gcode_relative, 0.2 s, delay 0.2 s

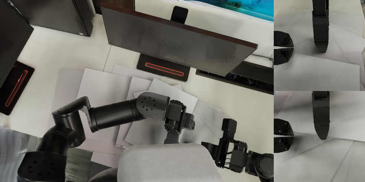R 198 -133 23, 3 58 -82, -4 -82 -58, 0. L 280 -137 28, -1 -38 -92, 5 92 -38, 0. Camera 146 54 1129, 21 5 -98, 22 -98 0

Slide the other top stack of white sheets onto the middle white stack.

T2 G91 G1 X-0.3 Y0.0 Z-0.2
